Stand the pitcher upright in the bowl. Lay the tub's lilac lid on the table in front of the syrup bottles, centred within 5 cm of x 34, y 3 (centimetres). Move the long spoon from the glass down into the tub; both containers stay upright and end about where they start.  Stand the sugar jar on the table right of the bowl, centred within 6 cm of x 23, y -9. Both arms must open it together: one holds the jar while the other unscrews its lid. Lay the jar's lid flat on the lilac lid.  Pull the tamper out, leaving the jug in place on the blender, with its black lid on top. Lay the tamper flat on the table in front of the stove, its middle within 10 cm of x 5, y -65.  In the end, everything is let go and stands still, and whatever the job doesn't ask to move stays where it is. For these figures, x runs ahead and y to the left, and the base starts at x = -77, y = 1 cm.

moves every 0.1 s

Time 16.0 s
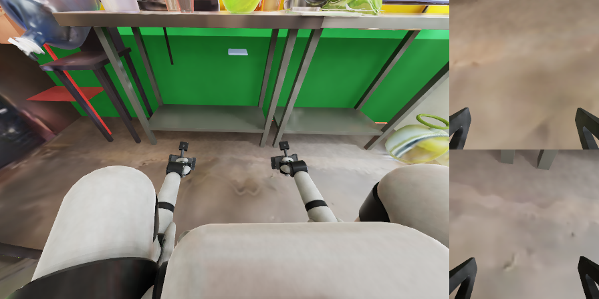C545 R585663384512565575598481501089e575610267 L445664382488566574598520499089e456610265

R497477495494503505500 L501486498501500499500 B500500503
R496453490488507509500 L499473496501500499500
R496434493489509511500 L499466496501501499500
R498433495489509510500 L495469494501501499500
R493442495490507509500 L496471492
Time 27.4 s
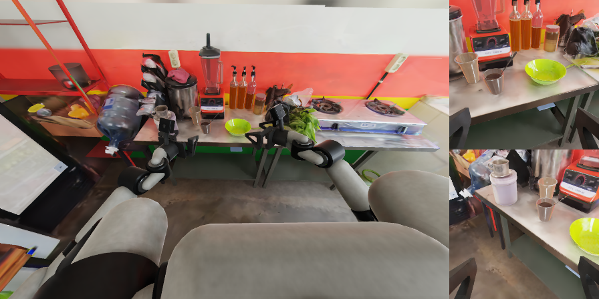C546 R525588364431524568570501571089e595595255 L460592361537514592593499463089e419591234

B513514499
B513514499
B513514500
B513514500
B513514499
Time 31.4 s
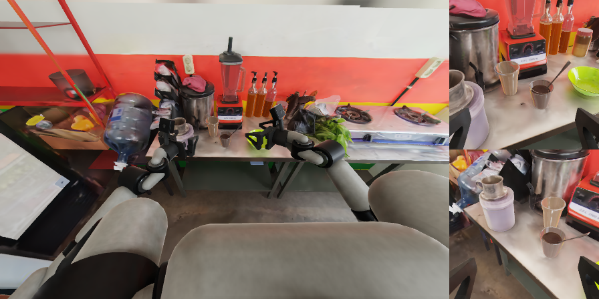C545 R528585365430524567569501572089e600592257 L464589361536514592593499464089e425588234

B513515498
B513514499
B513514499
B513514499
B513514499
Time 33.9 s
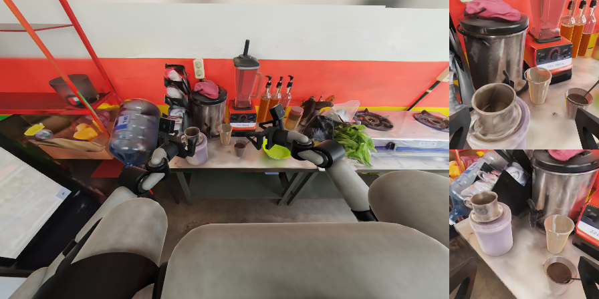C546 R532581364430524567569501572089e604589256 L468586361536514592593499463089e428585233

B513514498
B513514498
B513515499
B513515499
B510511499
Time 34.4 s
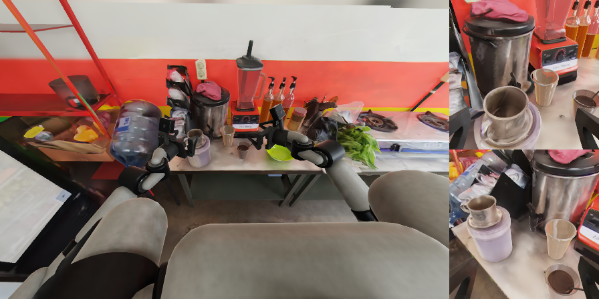C546 R528585366430524567569501572089e600592259 L463589363536514592593499464089e424588235

B507507500
hold
hold
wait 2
R486502504498495496500 L496511497499499500500
R472506509496491492500 L492524494498498501500
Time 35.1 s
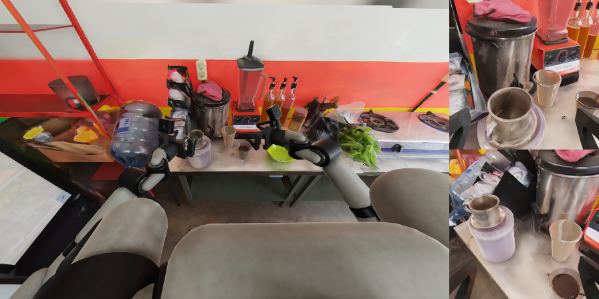C546 R527590364427528562565501576089e603594260 L466594359534514593594499465089e428592231

R474503511497491492500 L492529493497498501500
R475499513498492492500 L493530494497498501500
R469503512496491491500e496476540 L492529495498498501500
R472501510496491492500e495477536 L493527495498498501500
R475498514498492491500 L496528497
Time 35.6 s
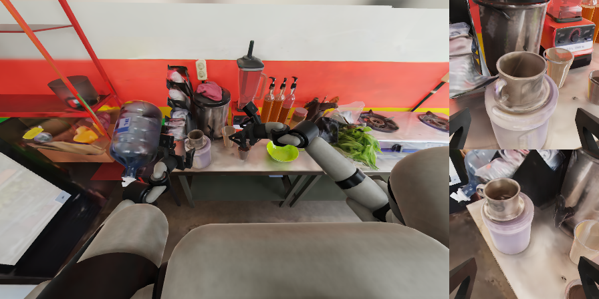C546 R513594368424544548552497585089e601584278 L462609357530518594595499470089e430593227

R470501514497490491500 L498529500
R469502509496491493500 L497526501500499500500
R471498512497492493500 L498522504
R468501512496490491500 L500523507503500500500
R471501510497491492500 L500522507503500500500
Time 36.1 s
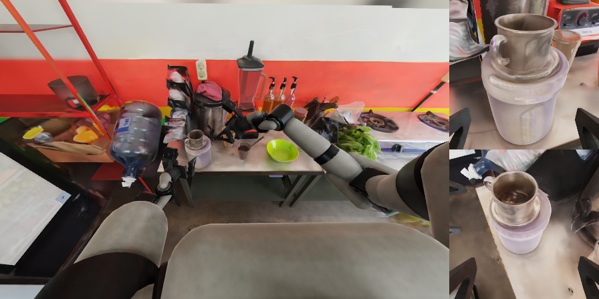C546 R499598373425558532537497593089e591575293 L461624357528518594596499471089e433596229

R470497511498491493500 L502522508503500499500
R469502509496490492500 L503519511504501499500
R470501508496491493500 L502519510504501499500
R481495506499495496500 L502508507
R484496504499496497500 L503505506
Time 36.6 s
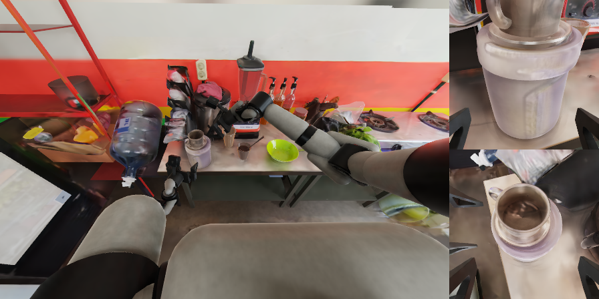C546 R487599377429567520525498597089e579566303 L461635360528514595596499472089e439601232

R485502503498495496500 L503507506
R484502504498495496500 L504509506502501500500
R484497503499496498500 L504507505
R487496502500497499500 L504504505
R489499501500497499500 L503502505502501500500
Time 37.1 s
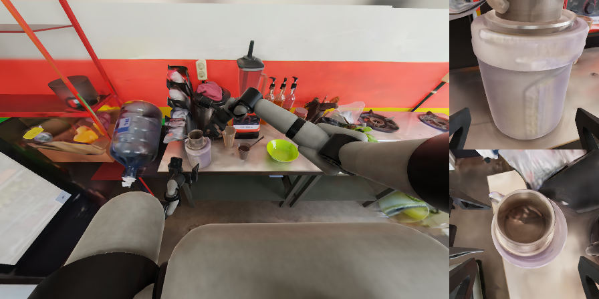C546 R482601379432572514520500598089e573562307 L461639362528512595596499471089e441603235

R490500501499497498500 L503503504
R490499502499497498500 L503503503
R488497501500496498500 L504503503502501500500
R491497501 L504500503
R494498499 L504499502
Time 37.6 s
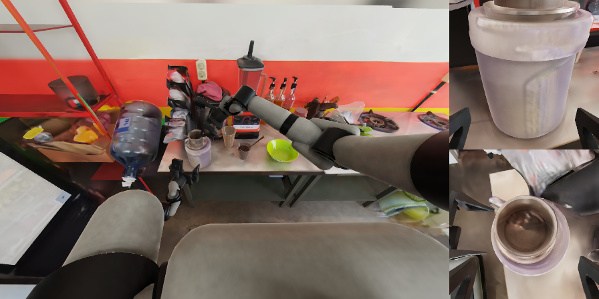C546 R479602380434574510516501599089e568559309 L462642363528510595596499472089e443604236

R497498499 L503497502
R498499499 L503497502
R498499499 L501498501
R498499499
R498498499
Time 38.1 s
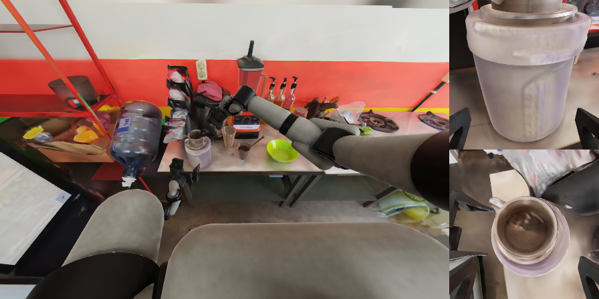C546 R479602380434574510516500599089e568559309 L462641363529510595596500471089e443604237

R499498499
R499499500
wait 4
R492511501
R485521502499500500500
R481523501
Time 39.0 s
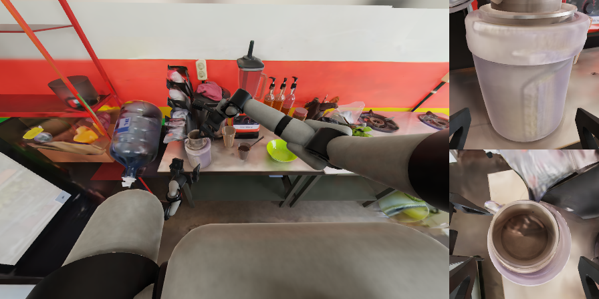C546 R476605381434574510515500599089e565560309 L462641363529510595596500471089e443604237

R488514499
R491510500
R492511502
R489512501
R494507501
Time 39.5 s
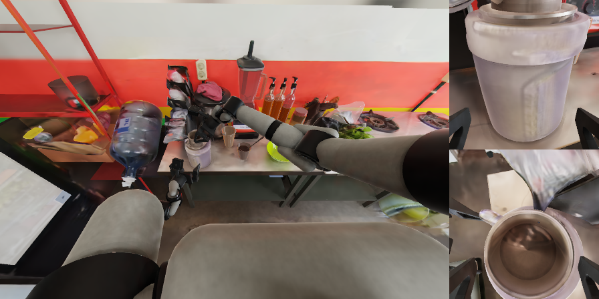C546 R471612380434574509515501599089e559562309 L462641363529510595596500471089e443604237

R495505501
R495505502
R495506502
R495506502
R495505502
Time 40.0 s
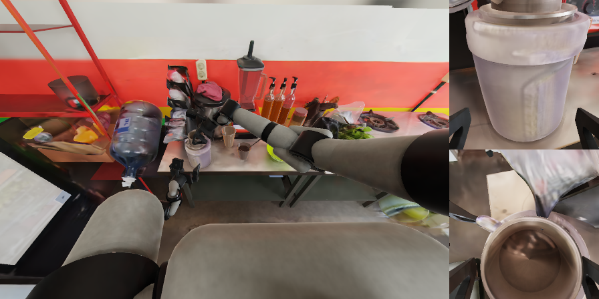C546 R468615380434575509514501599089e556562309 L462641363529510595596500471089e443604237

R495505502
R497503502
R499500502500502501494
R501500503500502501494
R501500502500502501488
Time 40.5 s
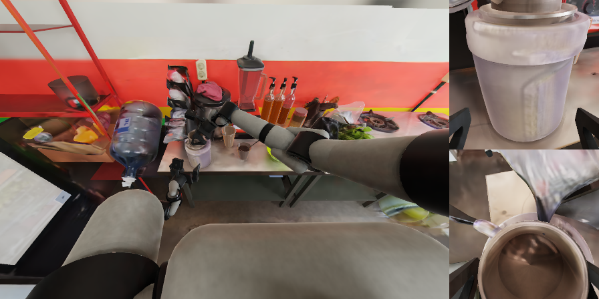C546 R467616380434575509514501599081e554562309 L462641363529510595596500471089e443604237

R501499502499501501488
R501500502499501501488
R500499501500501500488
R500499500500500500494
R500500500500500500494
